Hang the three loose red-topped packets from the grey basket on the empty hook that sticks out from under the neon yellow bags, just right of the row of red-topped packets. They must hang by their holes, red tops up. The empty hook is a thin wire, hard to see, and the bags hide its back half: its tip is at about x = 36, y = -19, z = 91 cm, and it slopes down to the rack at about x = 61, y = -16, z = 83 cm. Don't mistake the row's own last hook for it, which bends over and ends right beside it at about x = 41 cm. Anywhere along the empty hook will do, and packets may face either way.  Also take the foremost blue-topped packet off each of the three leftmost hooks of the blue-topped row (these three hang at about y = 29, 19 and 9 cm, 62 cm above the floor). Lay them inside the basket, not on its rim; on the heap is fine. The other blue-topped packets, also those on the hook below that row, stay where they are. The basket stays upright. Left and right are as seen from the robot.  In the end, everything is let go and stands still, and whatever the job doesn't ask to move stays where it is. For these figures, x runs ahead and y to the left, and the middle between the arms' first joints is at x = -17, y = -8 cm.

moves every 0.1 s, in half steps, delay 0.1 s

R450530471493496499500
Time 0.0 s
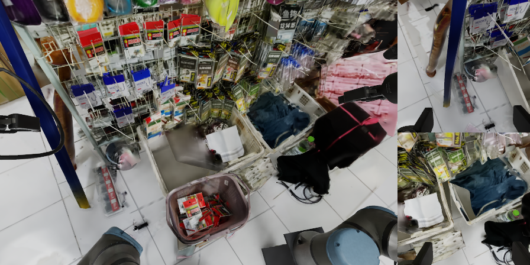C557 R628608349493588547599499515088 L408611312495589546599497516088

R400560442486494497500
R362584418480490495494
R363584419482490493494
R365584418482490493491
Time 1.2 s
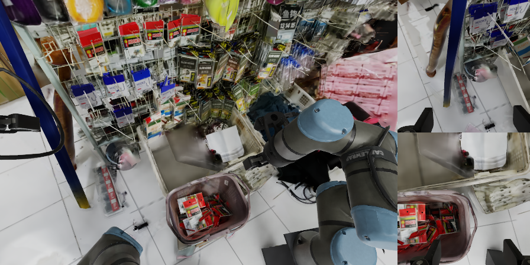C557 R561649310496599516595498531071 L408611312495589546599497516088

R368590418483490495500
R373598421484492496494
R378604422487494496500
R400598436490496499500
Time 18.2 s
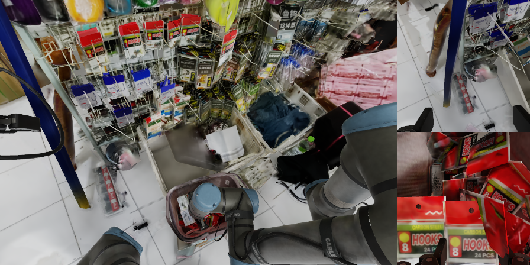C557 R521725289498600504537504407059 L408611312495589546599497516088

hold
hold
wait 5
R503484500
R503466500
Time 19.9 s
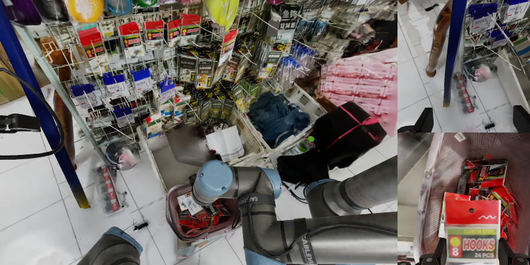C557 R523683295503599512557508418059 L408611312495589546599497516088

R525360578530424481490
R523358579530424481490
R525356580532426481490
R525354583532426481490
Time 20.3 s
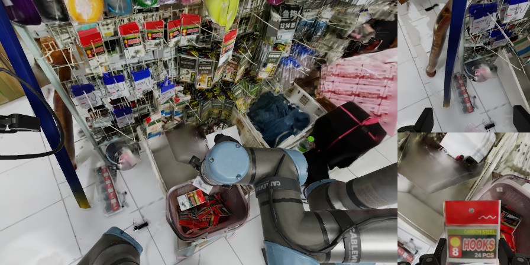C557 R527658309504595532589511456059 L408611312495589546599497516088

R525352586537432483490
R525352589535436484490
R523358590539448488490
R522362589538456490490
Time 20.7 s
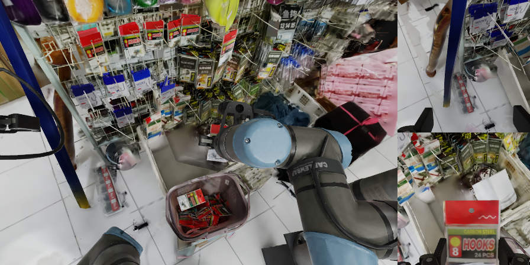C557 R532631325496585552600506499059 L408611312495589546599497516088

R521366590542470497490
R522366592544478501490
R524368596548488505490
R524372596550492507490
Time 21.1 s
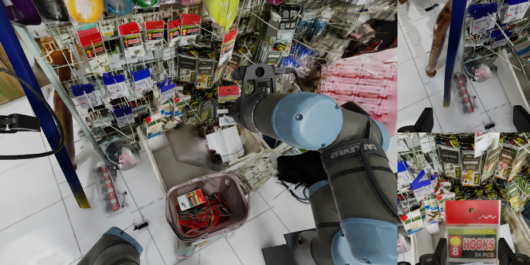C557 R535607341486568571598501519059 L408611312495589546599497516088

R519394595541496507490
R518414590533496507490
R511450581516498504490
R508472572507500501490
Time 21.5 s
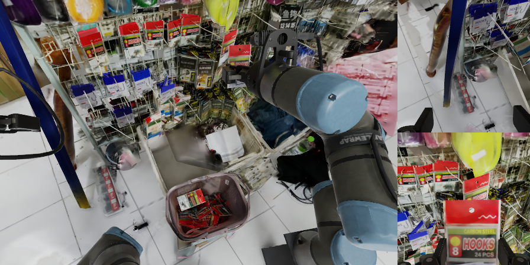C557 R539589358481549585598500522059 L408611312495589546599497516088

R503492542
R502494518
hold
hold
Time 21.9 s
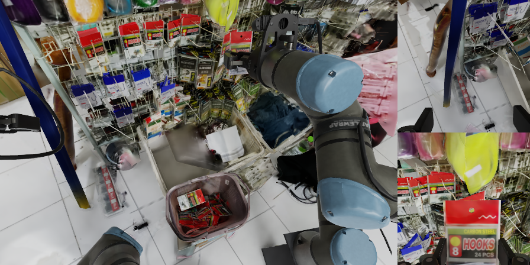C557 R539586365481547586598500522059 L408611312495589546599497516088

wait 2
R499504504
R499510510
R499514513
R497516511
R497516511
R497516511
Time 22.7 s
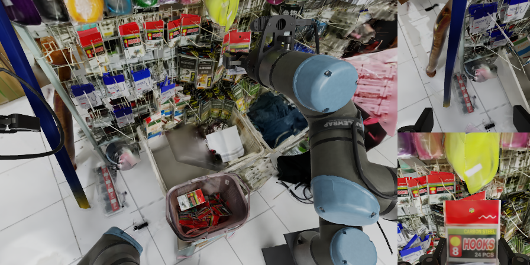C557 R539588367481547586598500522059 L408611312495589546599497516088

R497514511
R496514510
R496516513504500501490
R496518516507500501490
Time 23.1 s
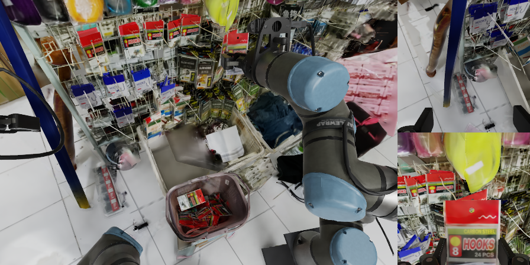C557 R538590369481547586598500522059 L408611312495589546599497516088

R496518521517500503490
R496518527520500503490
R496520533527500504490
R495518534528500505490
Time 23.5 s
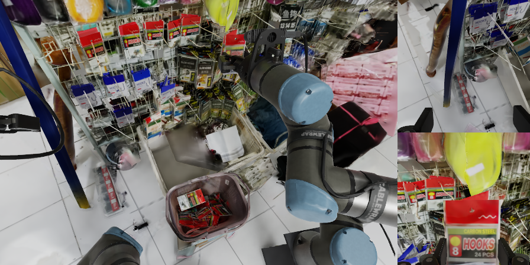C557 R537593373479537590598501522059 L408611312495589546599497516088

R497514523520500503490
R500506511507500501490
hold
hold
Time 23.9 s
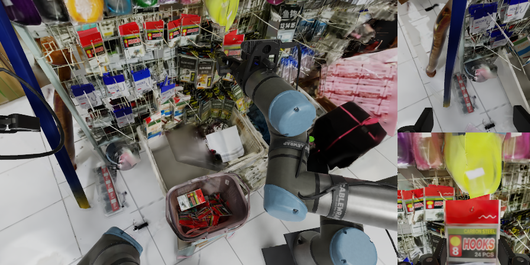C557 R537595376479528594598500522059 L408611312495589546599497516088

hold
hold
R501500499500500500516
R501500499500500500516
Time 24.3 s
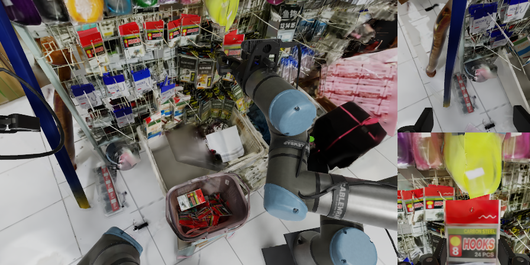C557 R537595376479528594598500522059 L408611312495589546599497516088

R500500497500500500516
R500502497500500500509
R504502467489500497500
R509502439477500495500
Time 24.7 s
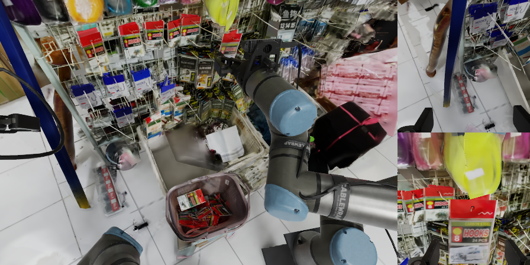C557 R537595376479528594598500522075 L408611312495589546599497516088

R508508415465502493500
R503516414463504495500
R488544398453510493485
R476566384443514492485
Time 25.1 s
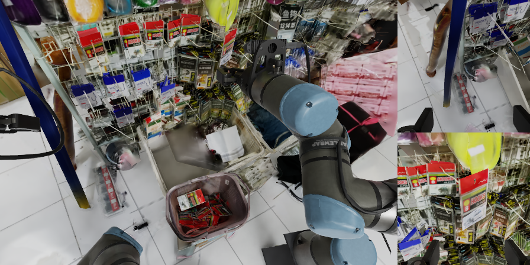C557 R538597362482548586598500520075 L408611312495589546599497516088

R463590374436522496472
R462600373436526499485
R459614382444534509476
R461622391451540516487
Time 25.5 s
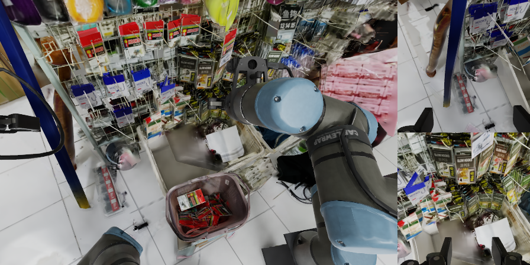C557 R532613339493577563600504506048 L408611312495589546599497516088

R459634404462550527480
R460638410469556531489
R460642421478560537483
R460644427482564538491
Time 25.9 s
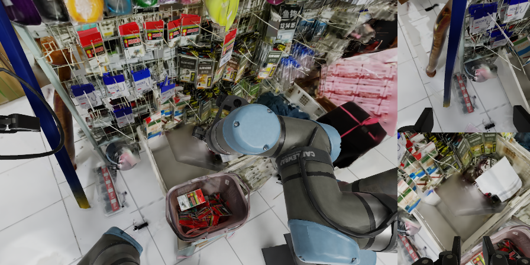C557 R525637322496589545594519472027 L408611312495589546599497516088

R460650430486568540484
R460648432486570540491
R463650435488566538485
R464652440488564538492
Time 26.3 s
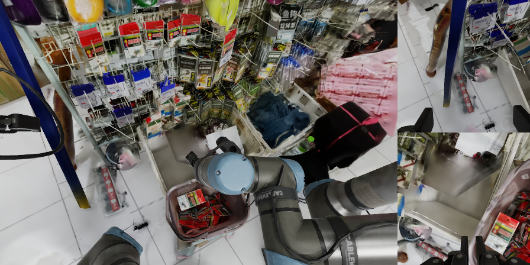C557 R518663310490592539567535435011 L408611312495589546599497516088

R473644451490550530490
R480636466493538521500
R490624482497520511500
R496620490500510506500
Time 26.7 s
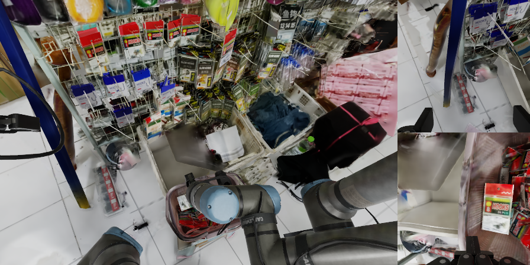C557 R513688302485592537537540416001 L408611312495589546599497516088

R500574497
R501534499
hold
hold
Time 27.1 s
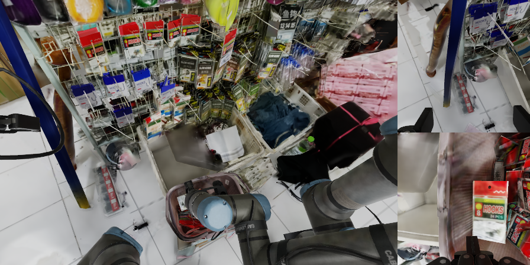C557 R512701301485591538535541416000 L408611312495589546599497516088

hold
R499532518504500501500
R496566538510502504500
R495592554514502506500
R495592554514502506500
R498572537509500503500
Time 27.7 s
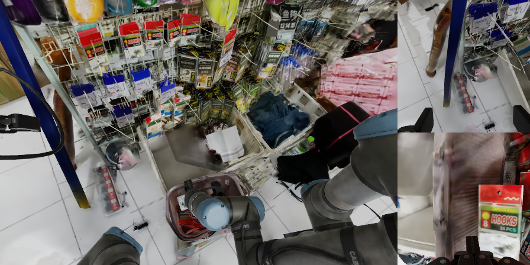C557 R511712307482588543533547418000 L408611312495589546599497516088

R500554523
R500534508
R501530504
R500518500
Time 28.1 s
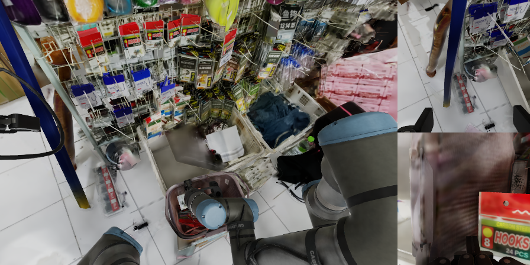C557 R511721311482587546532549419000 L408611312495589546599497516088

R500508500
R504502490499500499500
R508500483493500496500
R511500474490500496500
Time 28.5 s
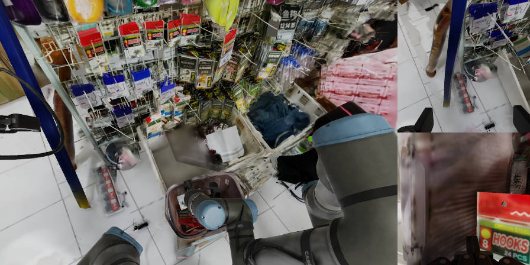C557 R511722311482587545532549419000 L408611312495589546599497516088

R511502472487500496500
R511502469490500496500
R514504469490500496500
R508480480490500496500
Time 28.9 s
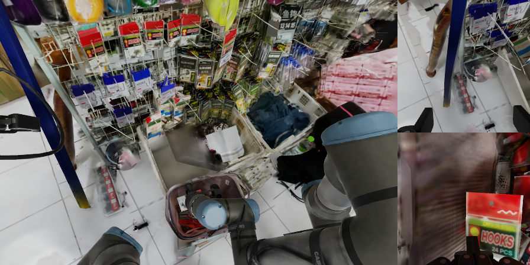C557 R513722306484590540533543416000 L408611312495589546599497516088

R503458491491500497500
R498448490484500493521
R501458482477500492521
R501466476472500489538
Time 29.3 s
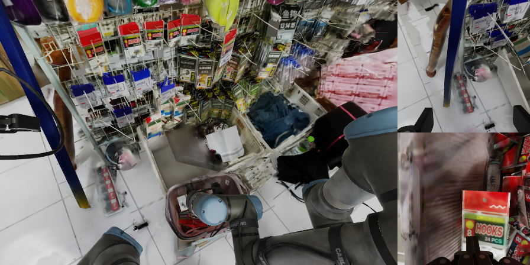C557 R514716303487594533535535413006 L408611312495589546599497516088

R503468475472500489527
R500470475472500489534
R501470473470500490528
R500470475470500490534
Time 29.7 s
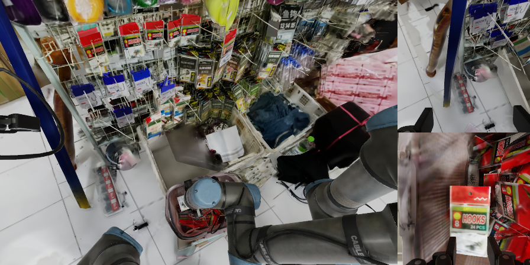C557 R515711298494599515536516408044 L408611312495589546599497516088

R501470473472500489523
R500480483482500493517
R500492494491500497507
R499500501
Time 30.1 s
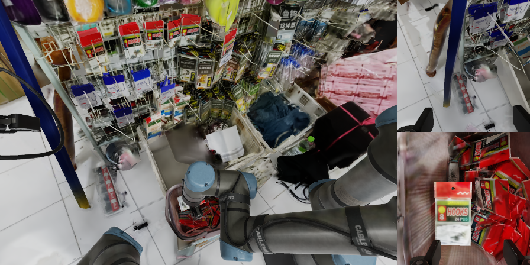C557 R515706294500600500537500407073 L408611312495589546599497516088

hold
hold
hold
R496512516513500504482
R493524533526500508482
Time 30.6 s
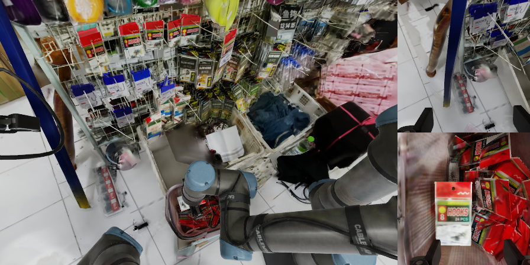C557 R515706295500600500537501407072 L408611312495589546599497516088

R495534545535502512465
R495534545534502514478
R495534545534502514466
R493534544535502512479
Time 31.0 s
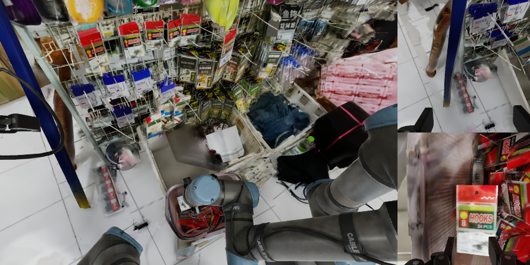C557 R513712302492598520535522409039 L408611312495589546599497516088

R493534544535502512466
R495534542535502512479
R497534531523502508480
R500532517513502504493
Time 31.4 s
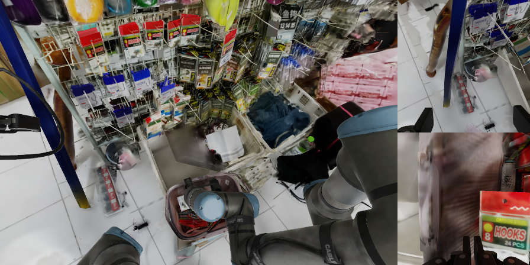C557 R512718310485590541532543416005 L408611312495589546599497516088

R501530504
R501528501
R501518501
R503508500
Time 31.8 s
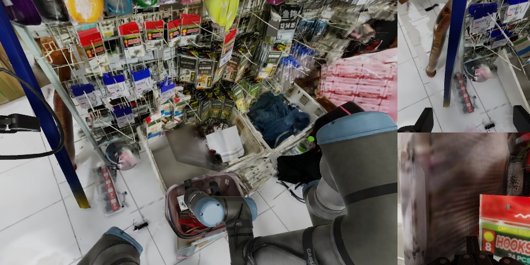C557 R512723311484588544530547417000 L408611312495589546599497516088

R506502491496500499500
R508502483491500497500
R511502474491500497500
R514502472493500496500
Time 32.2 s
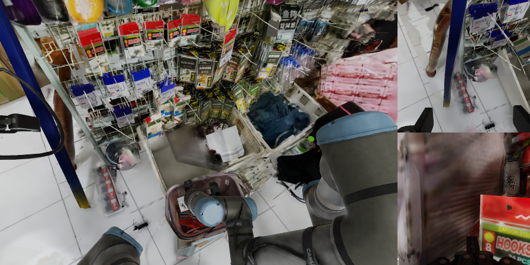C557 R512723310484590542531544416000 L408611312495589546599497516088

R515502470494500497500
R515504470494500497500
R511482480494500497500
R504458490493498496500
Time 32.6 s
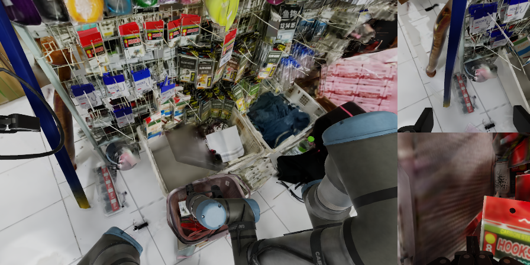C557 R514723305485591538531541414000 L408611312495589546599497516088

R500448489484500493521
R498454482477500492521
R500464475472500489538
R501466476470500490527
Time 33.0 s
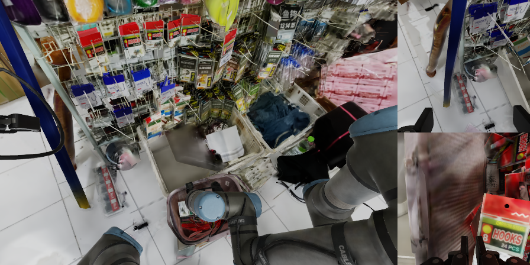C557 R514715302490595529533530411017 L408611312495589546599497516088

R500468475470500490534
R501468473470500490528
R501468473472500489533
R503468475472500489522
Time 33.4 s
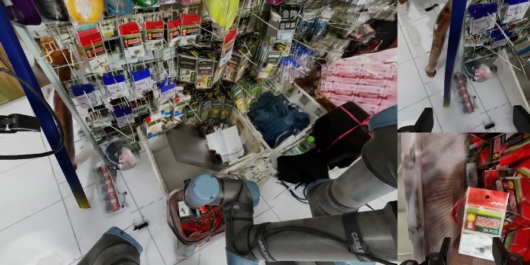C557 R515710297496599510534511407053 L408611312495589546599497516088

R501478484482500493517
R500490494491500497506
hold
hold
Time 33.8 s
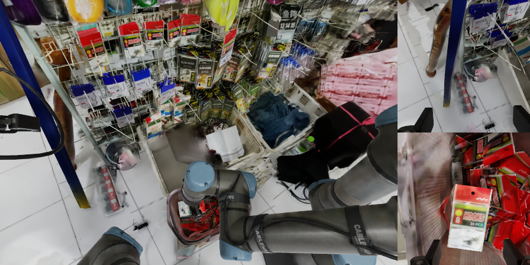C557 R515706294500600500535500406072 L408611312495589546599497516088

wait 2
R520534505503512503494
R538570510506522503494
R545586511506526503494
R537574508504520501500
R518552504503512500500
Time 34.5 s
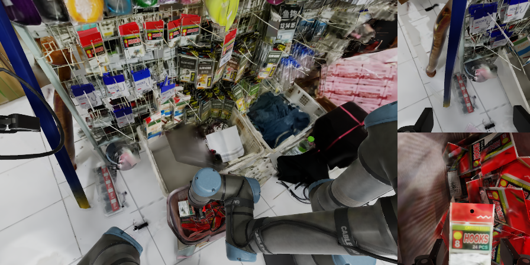C557 R520717296499600503523503403066 L408611312495589546599497516088

R510538501
R500526500
R500524500
R501516499500500500483
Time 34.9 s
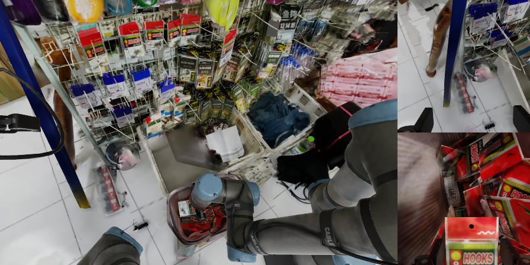C557 R522724296499600504519504402066 L408611312495589546599497516088

R503508500500500500482
R503502500500500500482
R504502499500500500490
R504502499500500500490
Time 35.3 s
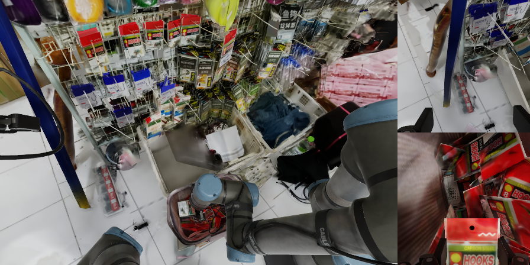C557 R522725296498600504519504402059 L408611312495589546599497516088

R504502499500500500490
R503502500
R503502500
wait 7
R503502500
hold
R503502500
hold
hold
hold
hold
hold
R503482500
R503464500
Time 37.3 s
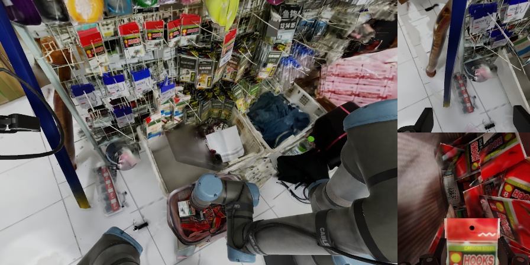C557 R522725296498600504519504402059 L408611312495589546599497516088

R503412500
R500376500
R500348506501492499490
R502350513504486496490
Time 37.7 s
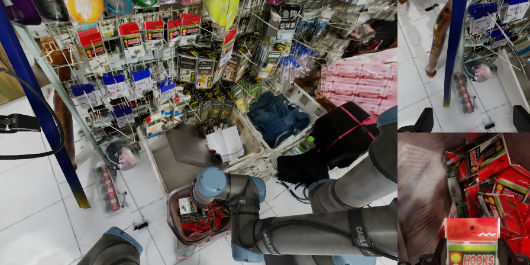C557 R522709296499600504520504402059 L408611312495589546599497516088

R509348534513460490490
R516348549520440486490
R520354562527422481490
R520360565527422481490
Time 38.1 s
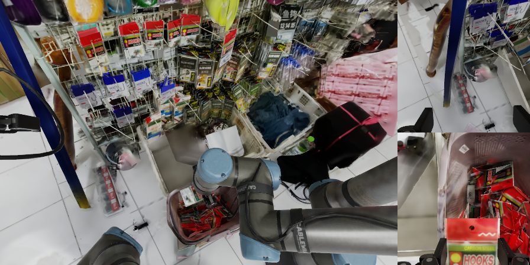C557 R524682303504599512545509411059 L408611312495589546599497516088

R519366566525420480490
R519366566525420480490
R520362568528420480490
R522358569531420480490
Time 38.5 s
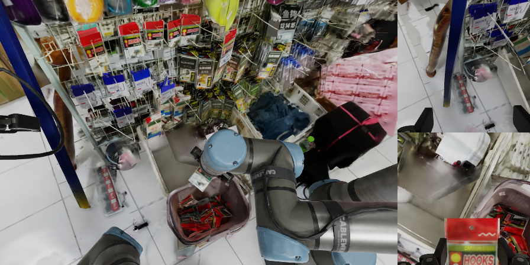C557 R528658315505595531583513446059 L408611312495589546599497516088

R522352575532424478490
R522348580535426478490
R522348583538438484490
R522350583541444487490
